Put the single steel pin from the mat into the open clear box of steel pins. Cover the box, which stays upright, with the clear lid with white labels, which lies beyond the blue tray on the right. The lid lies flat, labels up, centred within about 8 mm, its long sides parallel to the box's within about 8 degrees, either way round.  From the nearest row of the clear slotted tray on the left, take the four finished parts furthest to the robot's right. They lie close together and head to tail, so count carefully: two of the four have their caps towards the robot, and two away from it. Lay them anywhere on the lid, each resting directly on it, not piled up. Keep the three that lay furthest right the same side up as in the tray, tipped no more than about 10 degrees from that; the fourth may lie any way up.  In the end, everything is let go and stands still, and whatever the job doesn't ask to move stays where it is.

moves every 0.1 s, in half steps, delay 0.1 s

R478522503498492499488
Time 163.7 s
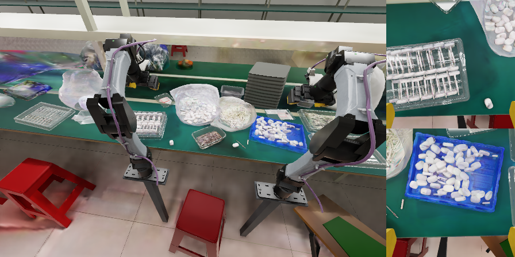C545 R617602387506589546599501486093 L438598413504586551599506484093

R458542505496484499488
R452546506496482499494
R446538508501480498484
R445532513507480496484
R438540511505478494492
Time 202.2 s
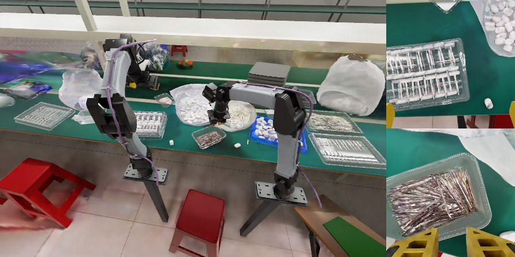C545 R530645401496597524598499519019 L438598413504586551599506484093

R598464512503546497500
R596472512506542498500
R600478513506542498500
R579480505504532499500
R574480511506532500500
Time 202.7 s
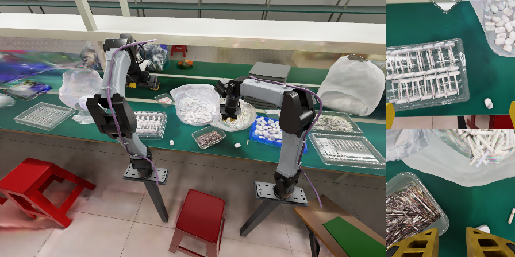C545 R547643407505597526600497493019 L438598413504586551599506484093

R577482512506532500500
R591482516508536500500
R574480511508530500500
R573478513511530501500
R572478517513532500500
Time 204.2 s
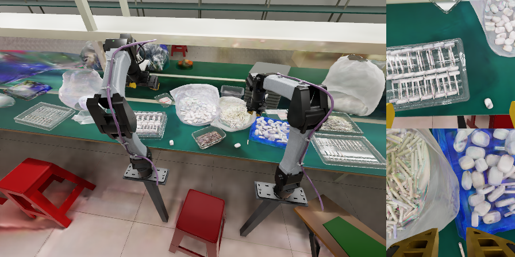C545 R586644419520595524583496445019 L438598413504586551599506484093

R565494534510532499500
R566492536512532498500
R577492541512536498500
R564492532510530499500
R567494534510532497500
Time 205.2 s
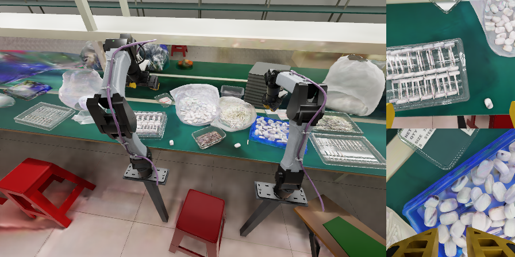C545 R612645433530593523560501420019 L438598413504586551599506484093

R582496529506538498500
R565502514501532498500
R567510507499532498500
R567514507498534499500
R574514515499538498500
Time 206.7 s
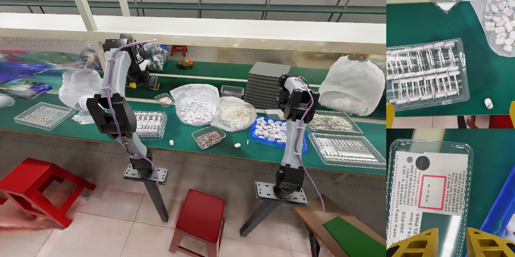C545 R643659447540591513514508401019 L438598413504586551599506484093

R521514494499518498500
R519512492499516498500
R521514494499516498500
R519518488498516499500
R517512488498514499500
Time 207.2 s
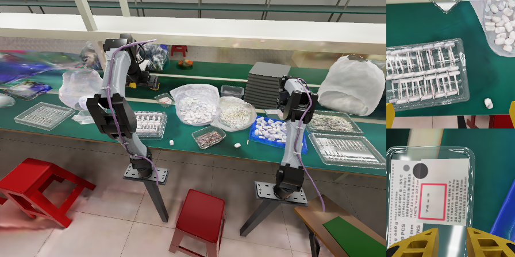C545 R645662448541590512508510401019 L438598413504586551599506484093

R515508487498512499500
R511502488497510497500
R511500488497508497500
R509500489497508497500
R509502487498508499500
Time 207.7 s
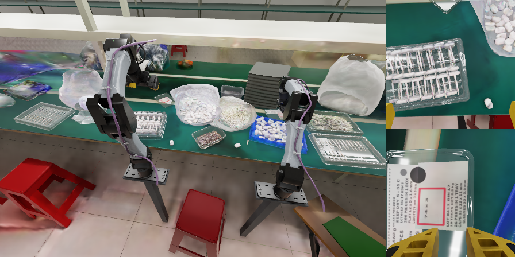C545 R646663448542590512506510401019 L438598413504586551599506484093

R507504488496506499500
R505504488496506499500
R503504491
R500502494
hold
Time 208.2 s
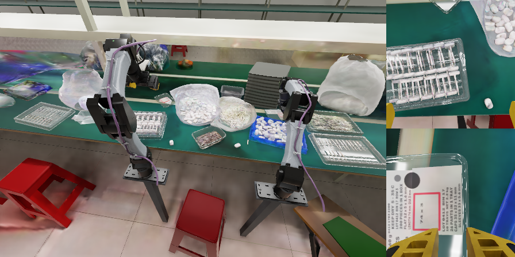C545 R647663447543590509503509400019 L438598413504586551599506484093

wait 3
R497516497497498503500
R495530491494498506500
R495532491494498506500
R495542489492498507500
R492548488490496509500
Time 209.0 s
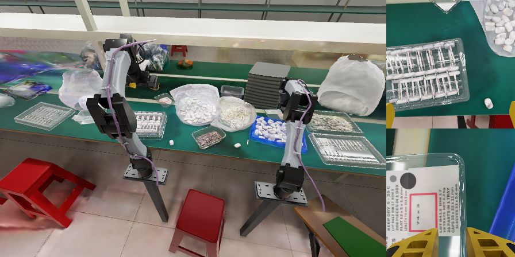C545 R647664446543590508502507400019 L438598413504586551599506484093

R490552488490496509500
R489548491492496509500
R489544493492496509500
R489540497494496508500
R489540499494496508500
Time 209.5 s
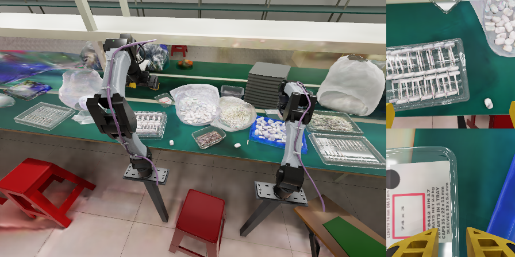C545 R647669444541591503502503400019 L438598413504586551599506484093

R489538499496496507500
R489532499496496507500
R490524501498496507500
R489524499498496507500
R489524499498496507500
R489524499498496507500
R489524499498496507500
R489524499498496507500
R489522499498496507500
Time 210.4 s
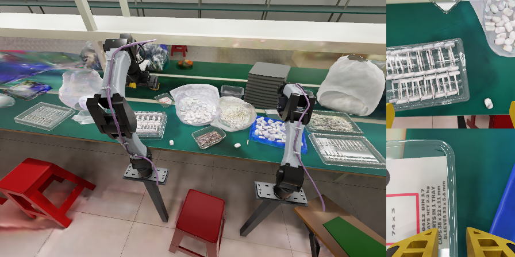C545 R647672444541591502502501400019 L438598413504586551599506484093

R491520497496496507500
R489516493496498507500
R493512490495498506500
R493510490495498504500
R494506487493500504500
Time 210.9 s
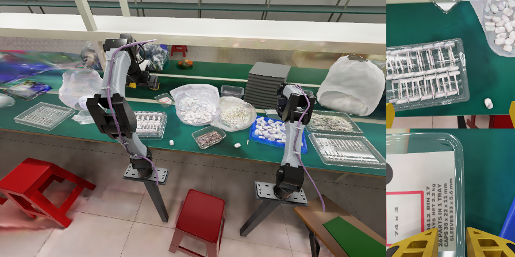C545 R647674445539592504503503400019 L438598413504586551599506484093

R494506487493500504500
R494506487492500502500
R495506489494500502500
R496506489494500502500
R495506489494500502500
R495506489494500502500
R496506489494500502500
R496504489494500502500
R496504489494500502500
R496504489494500502500
R499504490496500501500
R501504489501500502500
R501504489501500502480
R501504491501500502480
R502504493498500501491
R504506499
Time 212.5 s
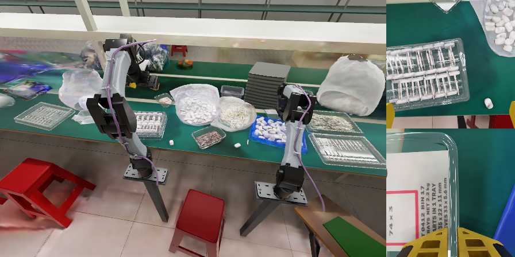C545 R647674444539592504503503400004 L438598413504586551599506484093

R504506499
R504506499
R504506499
R504506499
R504506499
R504506499
R504506499
R504506499
R504506499
R504506499
R504506499
R504506499
R504504499
R504506499
R504506499
R501478498502500499497
R499452496
R497426490506500498497
R494402487508500498497
R490372482513500496497
R485344471517500493497
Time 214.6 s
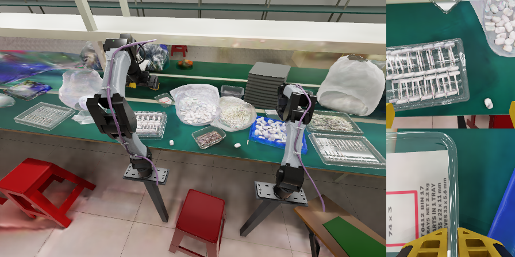C545 R645673442537593501503500400004 L438598413504586551599506484093

R491352484520500490497
R493338492526500488497
R496332495531500484497
R499356504531500484497
R503376518533500484497
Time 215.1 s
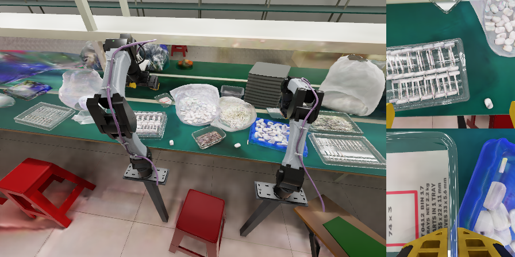C545 R642660432534594497503496400004 L438598413504586551599506484093

R508400533533500484497
R509416535531500484497
R509418537531500484497
R509418537531500484497
R509420537531502484497
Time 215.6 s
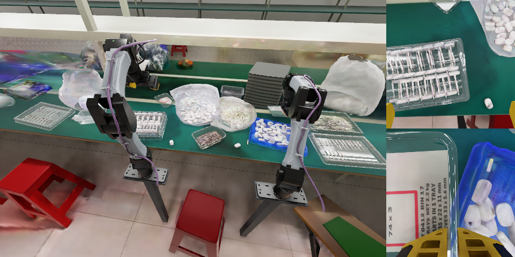C545 R642656431535594498503496400004 L438598413504586551599506484093

R512426534529502485497
R516444531524502489497
R516466524518504490497
R512486519511504495497
R507498510506502498497
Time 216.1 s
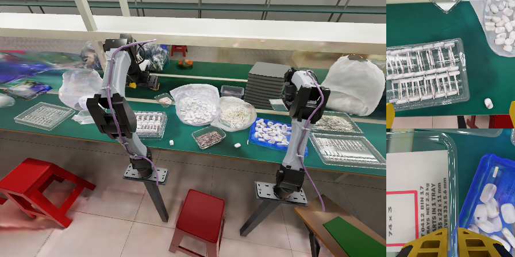C545 R642646435540591508504507400004 L438598413504586551599506484093

R504500505
R502502501
hold
R501504498
R499504498
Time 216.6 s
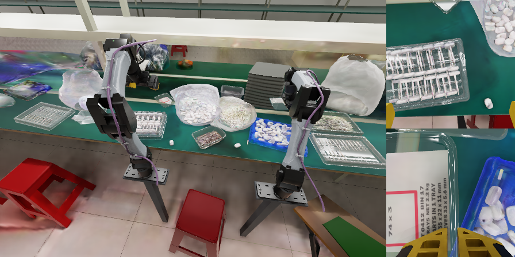C545 R642646436541591510504509401004 L438598413504586551599506484093

hold
R499504498
R499504498
R498504499
R498504499
R476488484499496502497
R455474470499494502497
R456472465499494502497
R441460466503492503497
R434460462501490504497
R435468457499490504497
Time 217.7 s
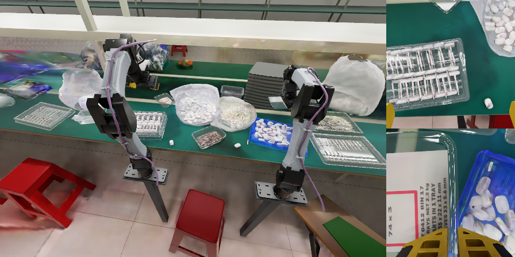C545 R638641432541591512506510401004 L438598413504586551599506484093

R430470457500488506497
R426472451498488507497
R428476451496490507497
R422482451494490508497
R416490446492490509497
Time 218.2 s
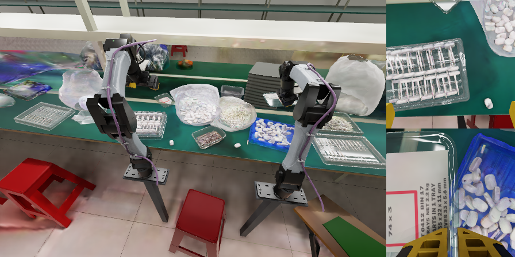C545 R624630425539590520513516402004 L438598413504586551599506484093

R419498441490490507497
R415504440490490507497
R415508442490490507497
R413512441490490507497
R411520444490490507497
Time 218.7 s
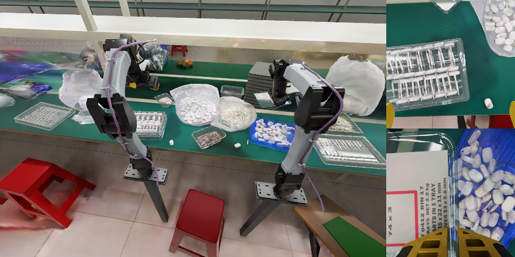C545 R608627418536590525521518404004 L438598413504586551599506484093

R411526444490490507497
R413530447489492505497
R413530449489492505497
R414532453491494505497
R418532450491494505497
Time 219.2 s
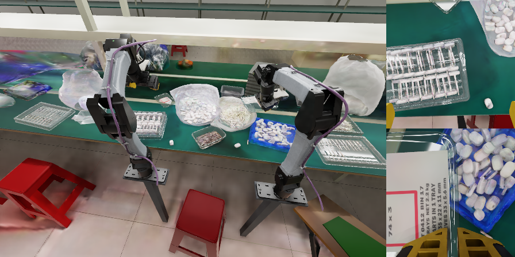C545 R590629412531591528528519406004 L438598413504586551599506484093

R418532452493494504497
R419530454495494504497
R419528456495494504497
R420528458497494503497
R421528460497494503497
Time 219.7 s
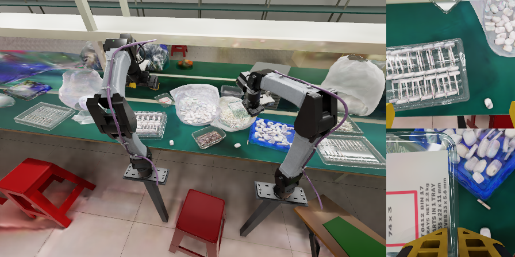C545 R572633405527592529535519408004 L438598413504586551599506484093

R423530461496494501497
R421532461496494501497
R424536463496494499497
R422540463495496497497
R422546465493496496497
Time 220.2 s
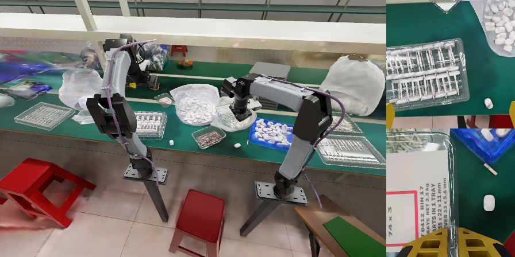C545 R557633399521592534540523412004 L438598413504586551599506484093

R423550467492496494497
R420548472494494495497
R420546477496494495497
R418546479496494495497
R430548484496496493497
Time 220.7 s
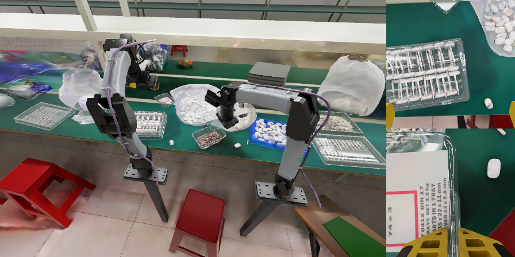C545 R538639391517592534546523414004 L438598413504586551599506484093

R445560490490500488497
R458564494487502485497
R469566495486502481497
R482558489486502481497
R493552483486500481497
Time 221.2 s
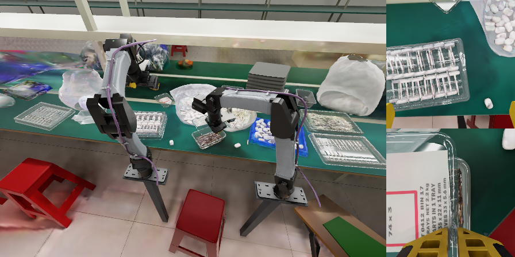C545 R527647391519593532548520414004 L438598413504586551599506484093

R502548485484500482497
R507548483484500482497
R509548483483500480497
R511548482483498480497
R511546482483498480497
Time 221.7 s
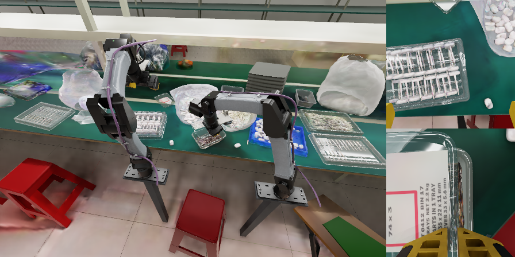C545 R525652391522593530547517414004 L438598413504586551599506484093

R511544480481498481497
R511544480482498483497
R512538479484498482497
R514532477485498484497
R514530477485498484497
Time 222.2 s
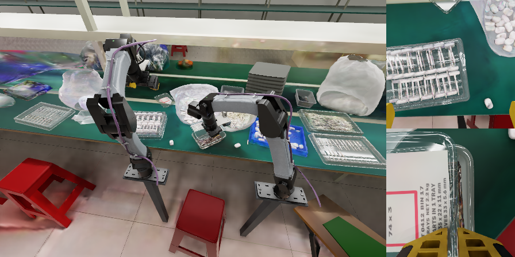C545 R525655391524593529548514413004 L438598413504586551599506484093

R514530479485498484497
R514530477485498484497
R514530477485498484497
R514526479485498486497
R511514482489498491497
R509502489494500495497
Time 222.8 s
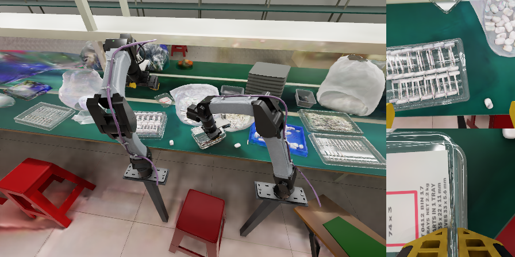C545 R526659389529593524549507413004 L438598413504586551599506484093

R505498494
R501498498
hold
hold
hold
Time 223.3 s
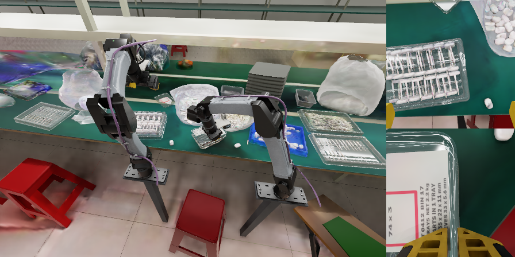C545 R527659388530593522549505413004 L438598413504586551599506484093

R500504500500500500497
R501510498499500498497
R501510498
R503516497497500497497
R503522497496500495497
R505528496494500494497
R505528496494500494497
R505520496
R504512499
R504508499
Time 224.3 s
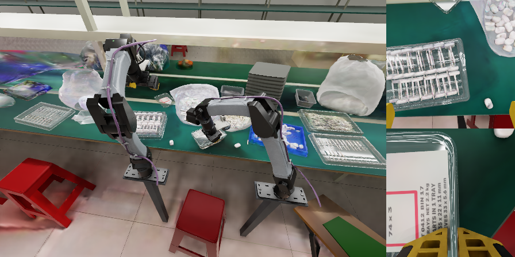C545 R527662387533592520549502413004 L438598413504586551599506484093

R504508499
R504508499
R504508499
R504508499
R504508499
R504506499
R504506499
R502506499
R502506499
R504506499
R502506499
R502506499
R502504499
R504504499
R502504499
R502504499
R502504499500500500514
R502504499500500500509
R502504499500500500506
R495502504
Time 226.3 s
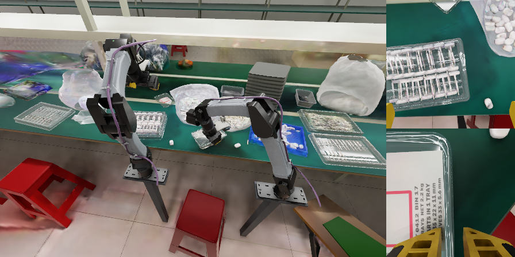C545 R528663386534592519550500413014 L438598413504586551599506484093

R497502503
R497502503
R497502503
R497502503
R497502503
R497502503
R497502503
R497502503
R497502503
R497502503
R497502503
R497502503
R497502503
R497502503
R497502503
R495502504
R494476506507500508500
R492450507513500515500
R494424508519500519500
R496398507522498525500
R524372503521490521500
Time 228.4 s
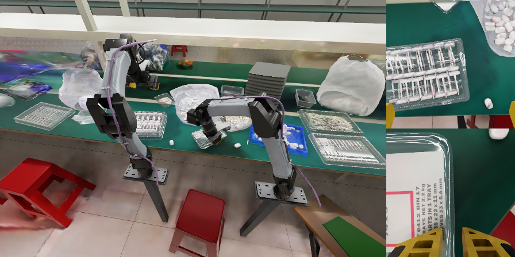C545 R528661386533592520550501413013 L438598413504586551599506484093

R550356499518482517500
R574378494514476510507
R592408493511474503507
R596436491508474498500
R589454496510472499510
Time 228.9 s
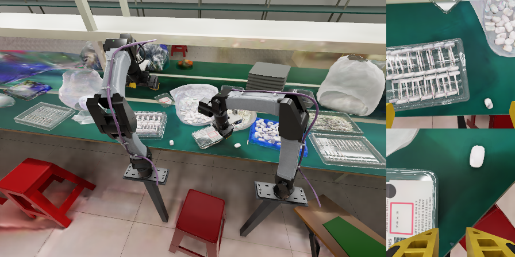C545 R539647383525593525556507418019 L438598413504586551599506484093

R583462504513472502510
R580468509516472505505
R544462520519478509500
R541464523522478510510
R547470523522476510510
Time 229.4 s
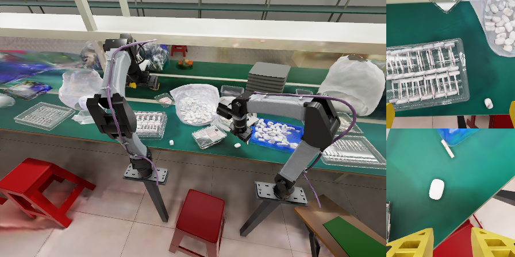C545 R558647378527594523566500424030 L438598413504586551599506484093

R568476517519476509505
R544466522521480508500
R539466524522476510510
R544472522521474508510
R568478517519474507505
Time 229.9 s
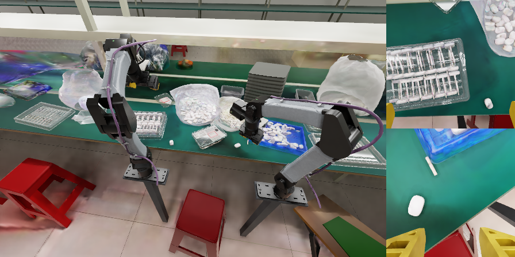C545 R571649376525594525572499431045 L438598413504586551599506484093

R542470521521478508500
R536472522521476508510
R542476522519472509510
R562480519519472509506
R541472523521476508500
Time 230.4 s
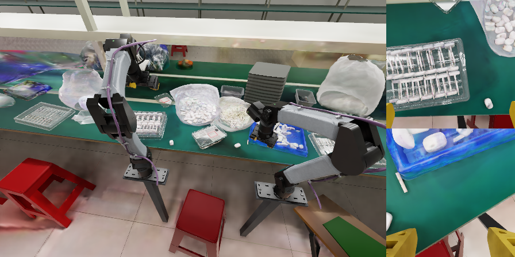C545 R586652373523594525577497437057 L438598413504586551599506484093

R535476527523470506510
R542482529524468503510
R564488524524470503505
R560498532525466501500
R549510544527460500500
